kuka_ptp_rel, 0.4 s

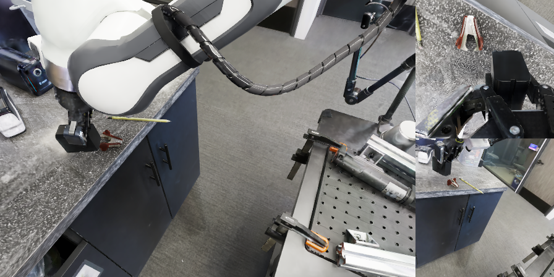R joints -3 58 25 -70 -24 142 -10, 806 214 112, 27 15 -95, -54 84 -2, 39. Camera 400 382 535, 30 -54 -79, -87 -49 0

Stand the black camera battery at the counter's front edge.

PTP_REL {A1 -6.82, A2 1.38, A3 4.41, A4 -0.64, A5 0.16, A6 -0.89, A7 -15.67}
GRIP(0.0)
